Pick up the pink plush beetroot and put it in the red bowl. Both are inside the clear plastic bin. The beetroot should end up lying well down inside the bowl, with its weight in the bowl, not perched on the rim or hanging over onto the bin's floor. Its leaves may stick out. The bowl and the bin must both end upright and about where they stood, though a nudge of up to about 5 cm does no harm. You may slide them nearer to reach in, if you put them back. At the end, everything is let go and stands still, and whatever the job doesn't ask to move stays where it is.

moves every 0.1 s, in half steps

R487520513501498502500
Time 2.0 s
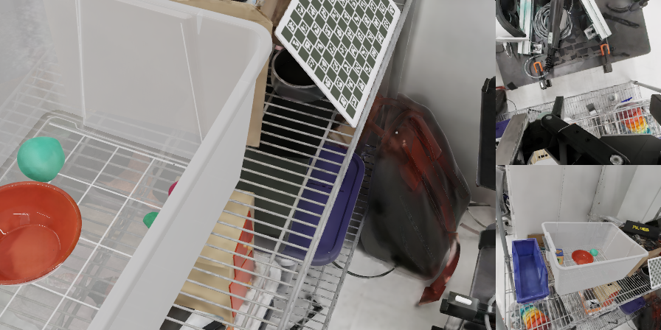C550 R543591315521597488443502418088e641529288

R472538524503494507500
R458558539504490511500
R451572550505486512500
R452578556507484514500
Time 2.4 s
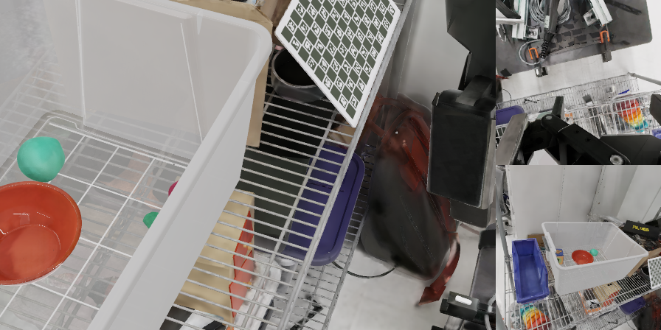C550 R536598320516598491446501416088e639529289

R467558544506488510500
R467554544507486512500
R462552547509484514500
R455558553510482519500
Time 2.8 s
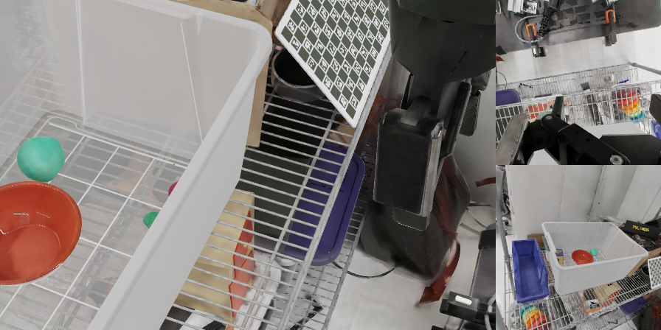C550 R529606326510599494452500412088e635528291

R465550545507486514500
R462552547505486512500
R457554550505486512500
R448558556507486512500
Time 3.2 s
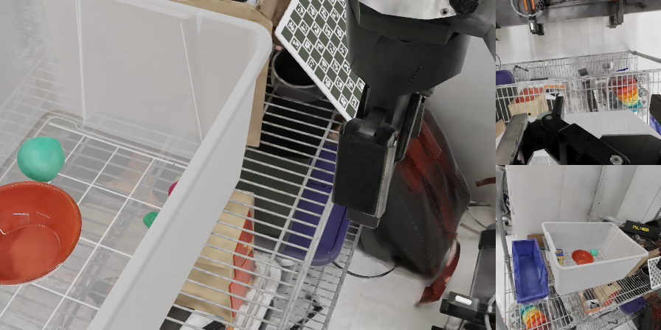C550 R522613332504600497457499410088e632528293

R460548548506488510500
R456548547505492505500
R451548550503494503500
R442550556
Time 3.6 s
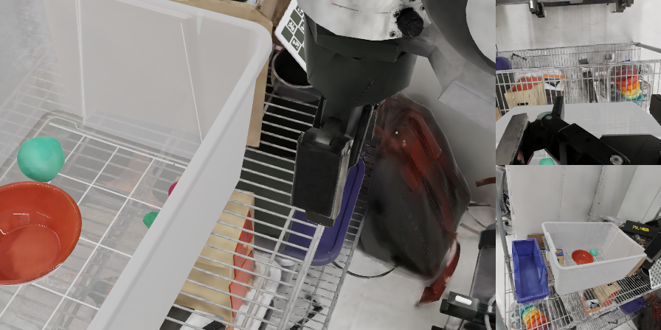C550 R516621337501600499460499408088e625528296

R449538550
R442538554
R436538555
R427540559
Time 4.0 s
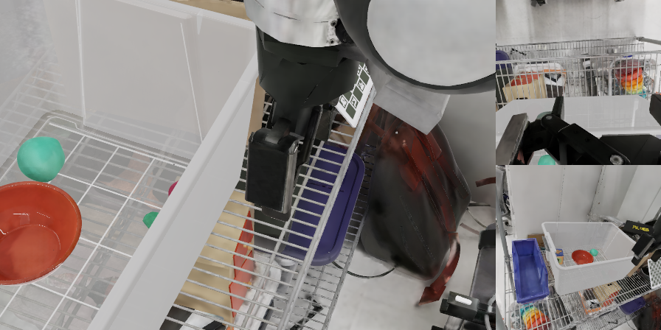C550 R509626342501600499460499408088e617529300

R439534551
R434534552
R430534553
R421534555
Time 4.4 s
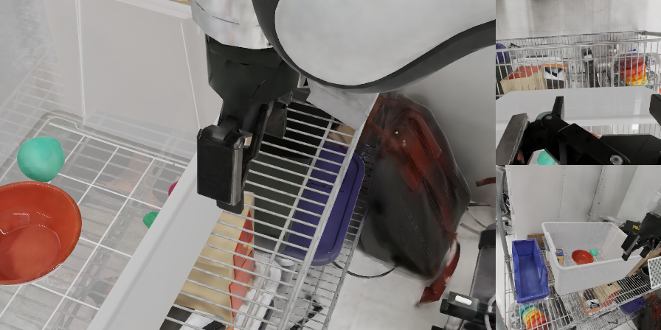C550 R499632349501600499460499408088e605533305

R433528548
R429530547
R423530548
R414530552
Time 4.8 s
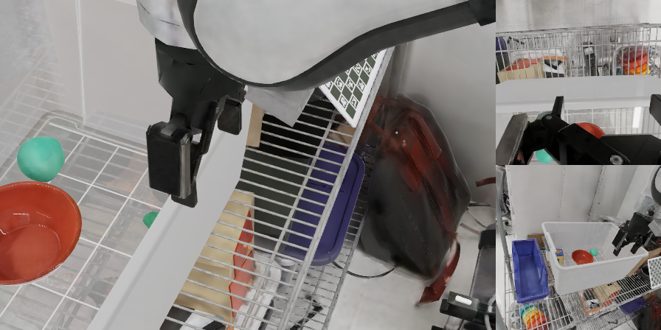C550 R489636354500600499460499408088e596537310

R430524543
R426528542
R425528540
R417530540
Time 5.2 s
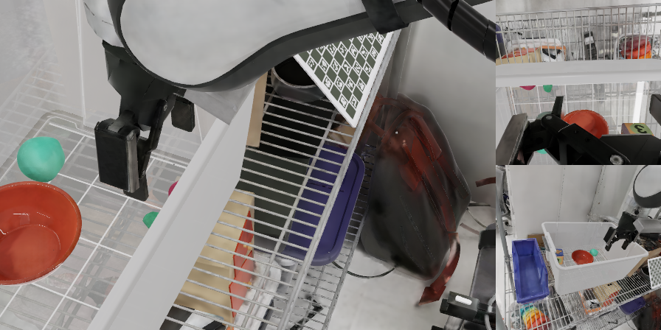C550 R478640359499600499460499408088e586544314

R434524534
R435536530
R434546526
R437548522
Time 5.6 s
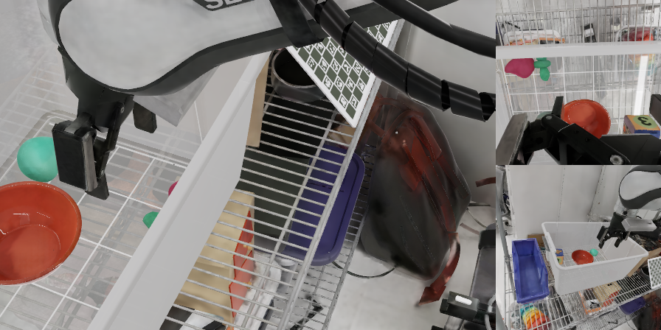C550 R468646363499600499460499408088e578552318

R446564518
R457578517
R484580508
R501576502
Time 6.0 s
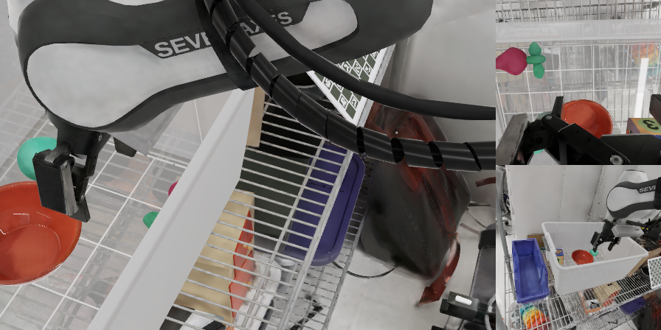C550 R463657364501600498461499408088e571560321

R522554495
R542532487
R556514482
R565500478
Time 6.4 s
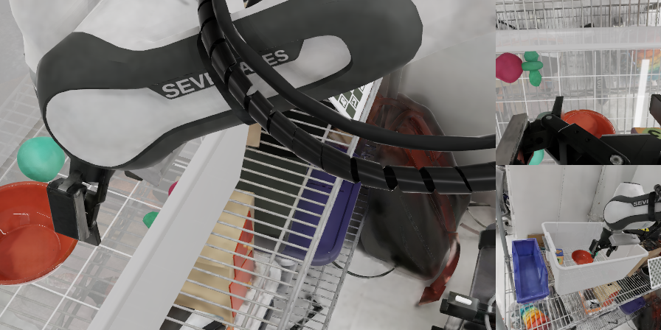C550 R465664363501600498461499408088e570561321

R571490476
R576488475
R578488473
R580490474
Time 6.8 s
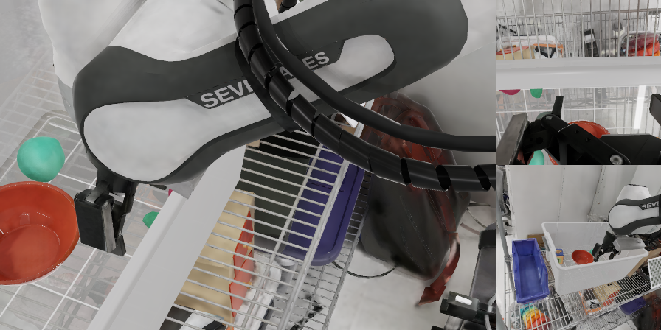C550 R472664360501600498461499408088e575554319

R585490473
R585490473
R585490473
R575492477
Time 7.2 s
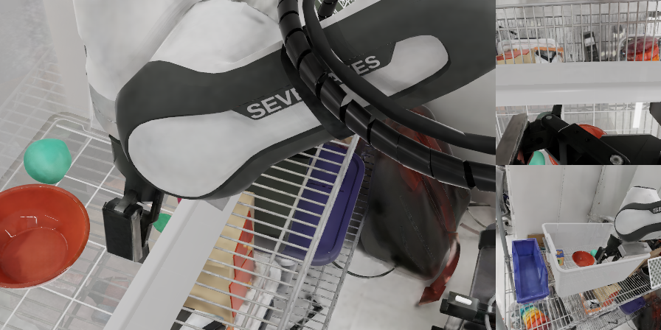C550 R478664357499600499461499408088e580549317

R573494478
R569496479
R564498480
R564498482
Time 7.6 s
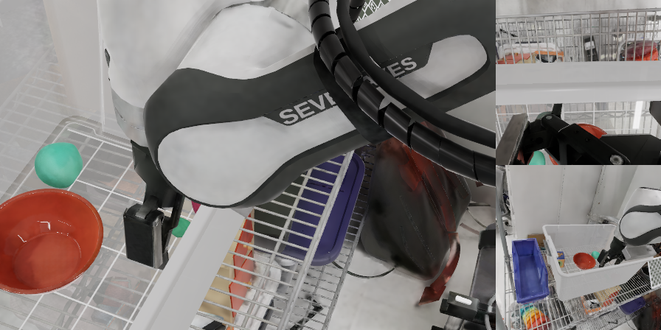C550 R482663355499600499461499408088e583546315

R561498484
R559498483
R559500485
R555500486
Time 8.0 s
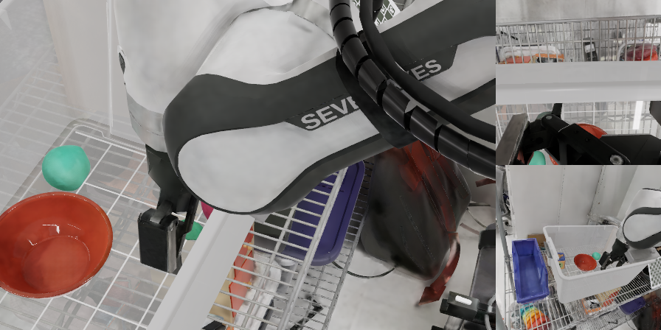C550 R486663354499600500461499408088e585544314

R550500489
R544500490
R541500491
R539500493
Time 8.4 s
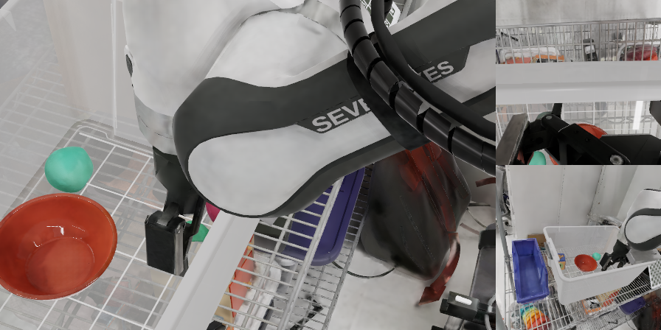C550 R487663353499600500461499408088e587543314

R537500492
R534500494
R526500496
R517500498
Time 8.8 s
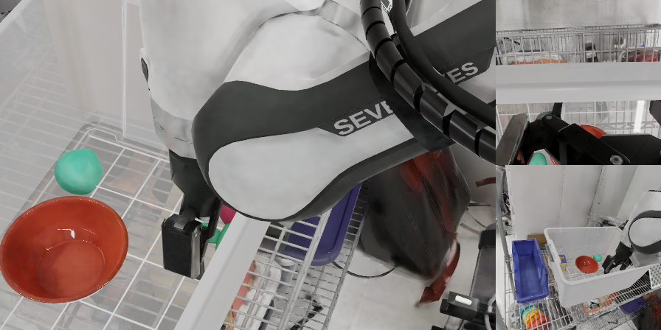C550 R491663353500600500461500408088e589542313

R506500499
hold
R494500501
R493500503
R493500503
R475508517500510500500
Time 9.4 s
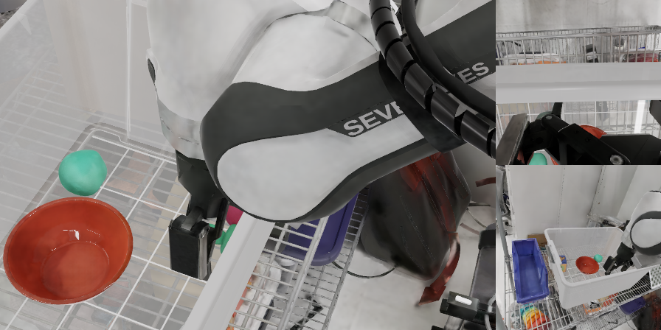C550 R492663352501600500461500408088e589542313

R456518531502520499500
R448528545503534497500
R442538556505544495500
R443544560506552493500
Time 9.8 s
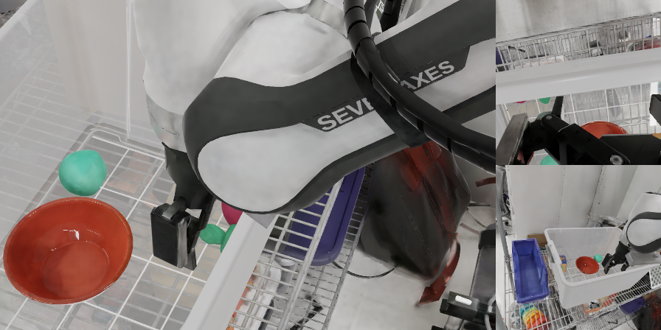C550 R489666357502600501447501415088e586544315

R445544559506554491500
R450542556507556489500
R453540553507556489500
R456538549507554489500
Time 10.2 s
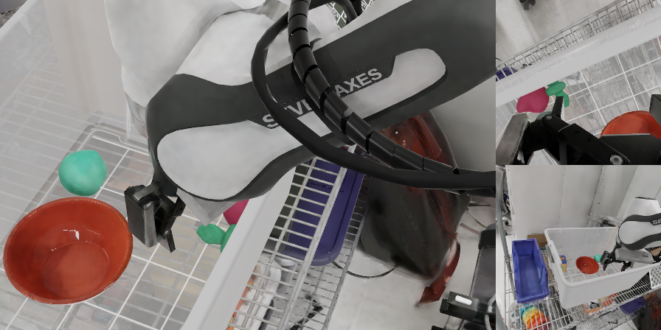C550 R486671365507600501426506434088e578551318

R460536548509554490500
R463536545509556490500
R463536543508556492500
R466536539508556492500
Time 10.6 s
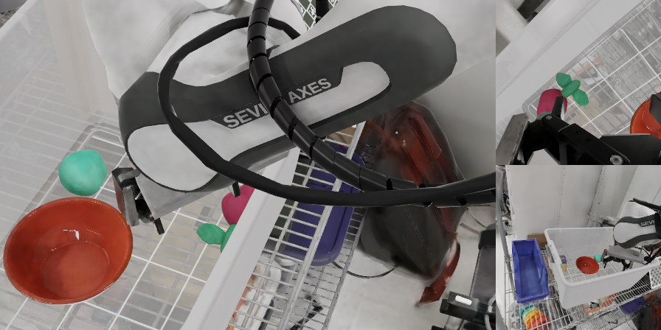C550 R485676372512599503411512457088e573557320

R467536537508556492500
R469536534508556494500
R470536532508556494500
R472536530508556494500
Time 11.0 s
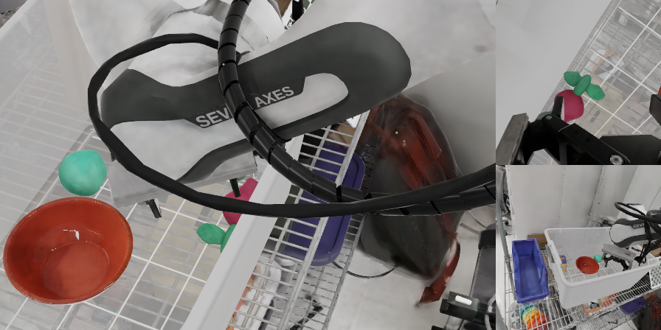C550 R485680378517599503403517484088e568564321

R474534531508556494500
R477534529510554494500
R477536527510554494500
R479536526509554496500
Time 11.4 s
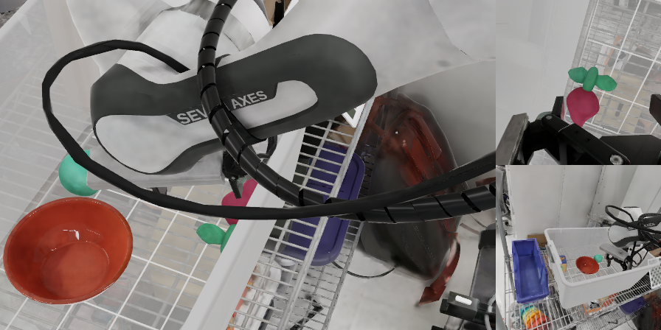C550 R486684383520598502402520509088e565569323

R480536524509554496500
R482536523509554496500
R484534523509554496500
R487534522509554496500
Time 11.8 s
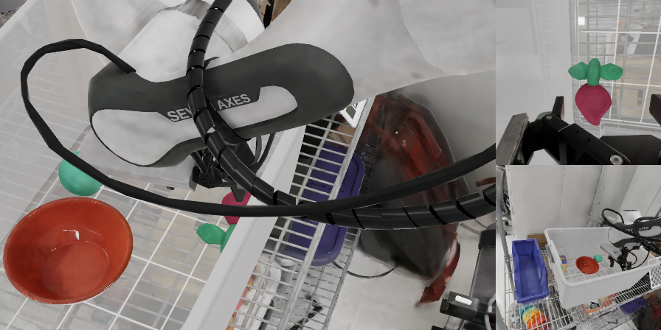C550 R487688389523597500411521540088e563575325

R487534522509554496500
R489536520509554498500
R489536520509554498500
R493538519509554498500
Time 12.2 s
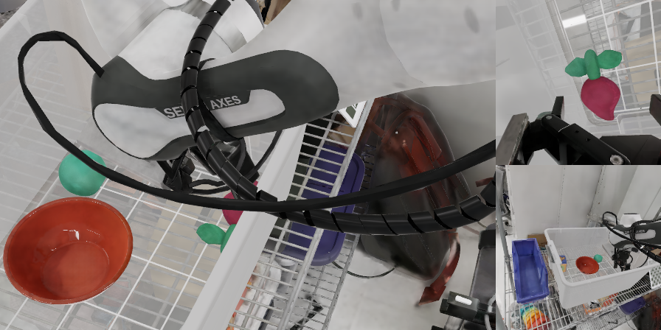C550 R490692394525597499426520564088e561580327

R495538519509556498500
R495536519509552498500
R494534517506546499500
R491530512504538499500
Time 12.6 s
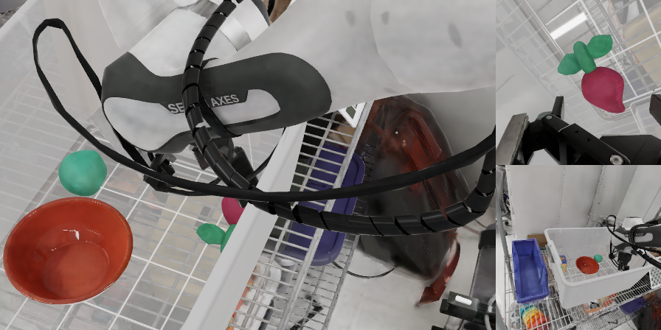C550 R493696398526596497446517582088e561584329

R488526505502532500500
R487522503502526500500
R485520501502522500500
R484518498502520500500
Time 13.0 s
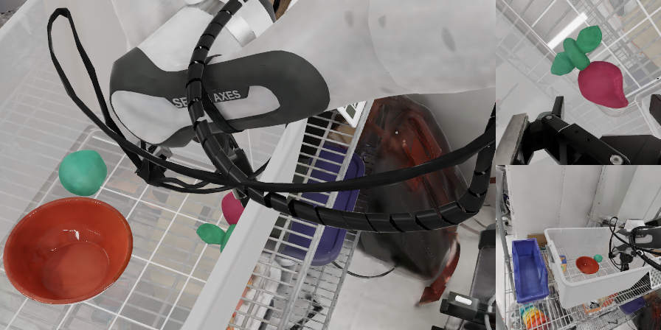C550 R496699401526596495458516589088e561586330

R484520498500518500500
R484518498500516500500
R481516495500510500500
R477514493
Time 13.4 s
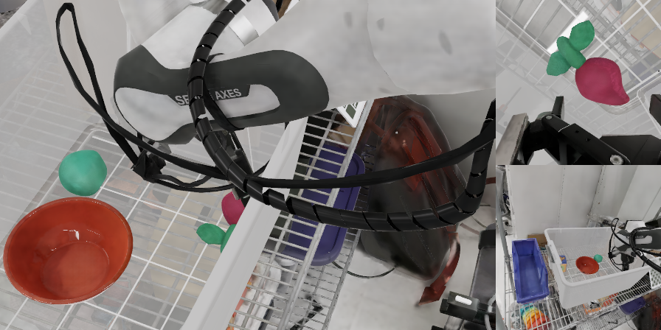C550 R497700402527596494465515592088e561587331

R476510490
R474508488
R474508488
R478508491
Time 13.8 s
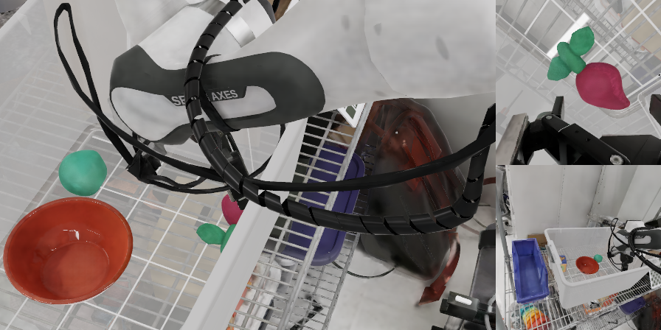C550 R495700401526596493466516593088e560589331

R485506494
R492504498
hold
hold
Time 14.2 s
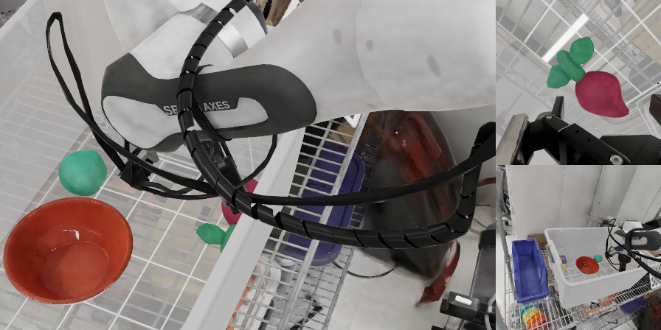C550 R493701401526596494466515593088e559591331

R502496500
R502496499
hold
hold
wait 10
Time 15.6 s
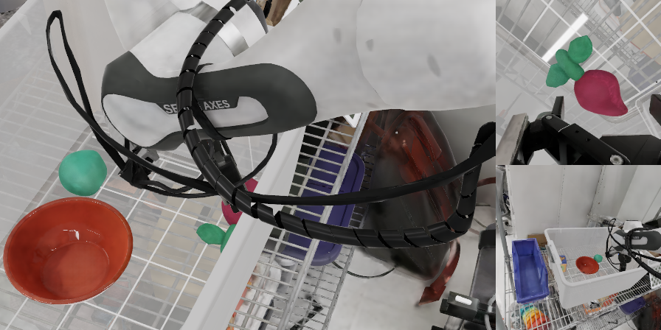C550 R494701401526596494466515593088e559591331

hold
hold
hold
hold
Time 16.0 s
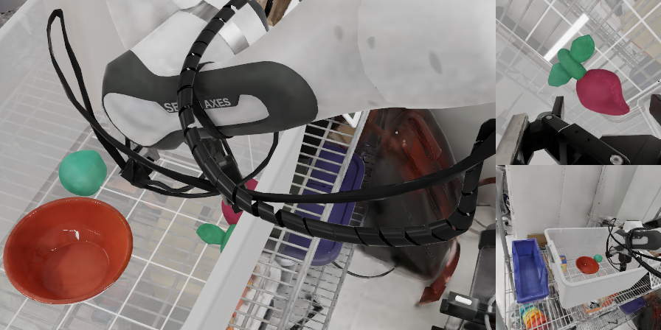C550 R494701401526596493466516593088e559590331

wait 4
R506524508
R513546513502502499500
R517562514
R514572518
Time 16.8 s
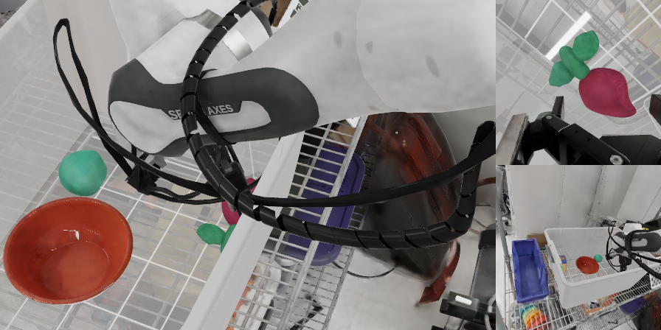C550 R496705400528596493467517593088e559591331

R510568517
R505560515
R499542514503500503460
R493528513503500503460
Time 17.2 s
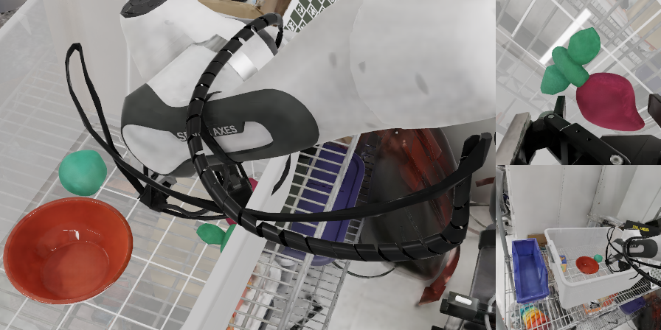C550 R499711401529596493467517593081e559594331

R491518512503500503460
R489514512501500502460
R489514512503500503460
R489514512503500503460
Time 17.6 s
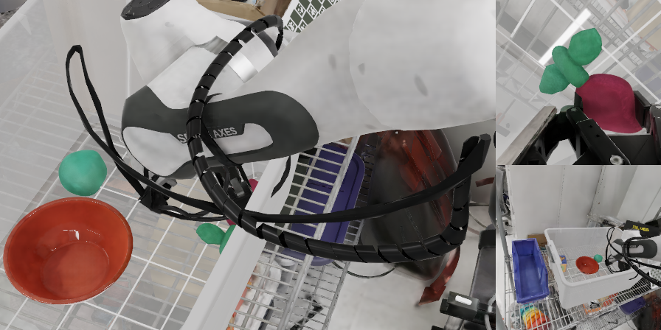C550 R499712401528596493467516593053e559594331

R491514512501500502460
R491512510501500502460
R494510509501500502460
R494510507
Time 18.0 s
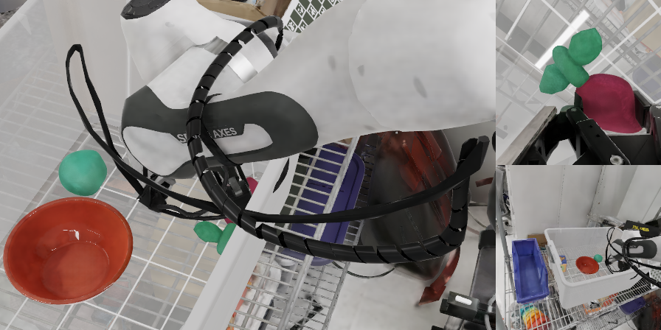C550 R498712402527596494467515593053e559595332

R497510503
R497510503
R500510502
R486494499
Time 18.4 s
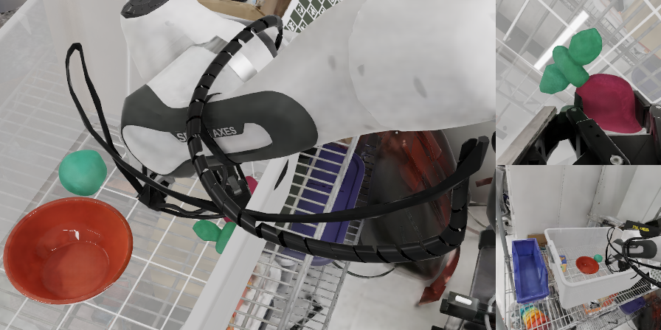C550 R497712402527596494467515593053e559595332

R475480494500496500490
R450464486503486505490
R432450476504478509490
R429446471506470510490
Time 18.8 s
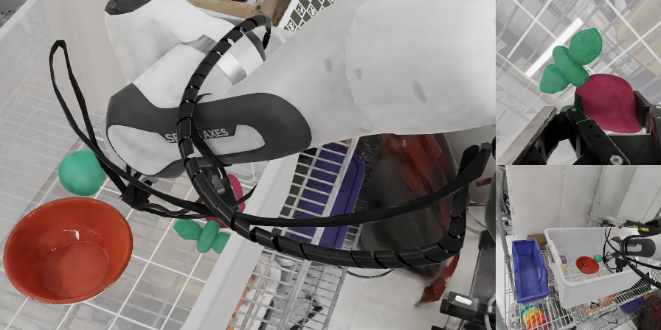C550 R489709401523597497462512592053e558596331

R437448473506468510490
R452452476506468508490
R475460484503474503490
R486464489504476501490
